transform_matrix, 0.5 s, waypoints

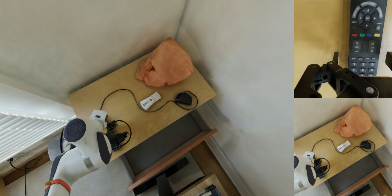R 601 118 21, 0 0 -100, -11 99 0, 80. Camera 490 -70 750, 24 -13 -96, -47 -88 0
matrix: -0.994 -0.113 0.001 0.601 -0.113 0.994 0.003 0.118 -0.002 0.003 -1.000 0.021; gripper: 0.080

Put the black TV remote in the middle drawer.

gripper: 0.040
